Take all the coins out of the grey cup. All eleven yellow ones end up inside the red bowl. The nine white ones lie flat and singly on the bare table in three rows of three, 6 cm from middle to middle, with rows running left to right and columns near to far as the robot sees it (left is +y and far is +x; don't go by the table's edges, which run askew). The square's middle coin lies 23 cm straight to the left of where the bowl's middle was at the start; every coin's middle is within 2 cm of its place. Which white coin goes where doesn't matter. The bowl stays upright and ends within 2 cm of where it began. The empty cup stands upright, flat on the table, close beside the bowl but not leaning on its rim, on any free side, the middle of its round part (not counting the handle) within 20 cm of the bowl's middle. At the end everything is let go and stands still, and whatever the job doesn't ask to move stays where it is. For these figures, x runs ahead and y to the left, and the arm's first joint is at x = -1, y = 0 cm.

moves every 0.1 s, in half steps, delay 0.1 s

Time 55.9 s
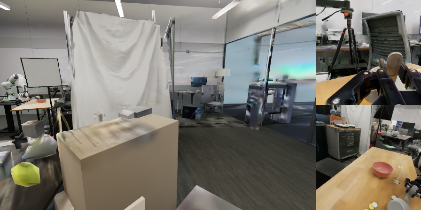C512 R000615999511484598599500489020e000511999

R514438492415472498490
R545422474407466484490
R572412459409460471490
R602420439416454461490
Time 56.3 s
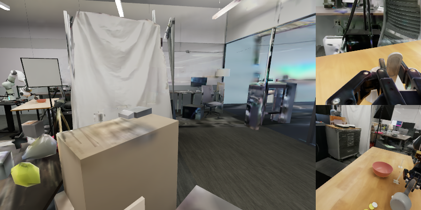C512 R000610999494523597600496507020e000494999

R625434420420450457490
R641452407423446454490
R650466402423444454490
R654470403423442454490
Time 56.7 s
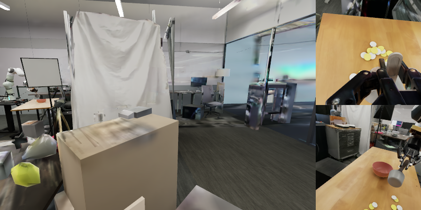C512 R000596999481562576591482538020e000483999

R659472404423440457490
R661478399423438457490
R662484395423436454490e553540535
R649510381429432449490e543534528
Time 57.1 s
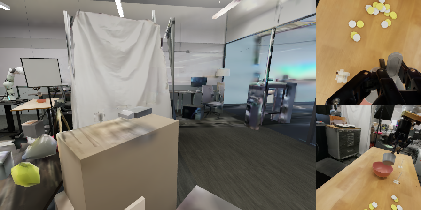C512 R000588999482590540571483569020e000484999

R636530370435428446490
R603568358450430445490
R573598350460430447490
R536624347472434450490
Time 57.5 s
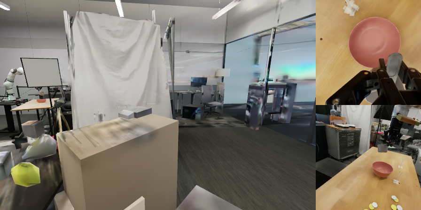C512 R000590999504600507541492591020e000487999

R510636345477436453490
R498642361486442456490
R495642373488446459490
R497644398490456466490
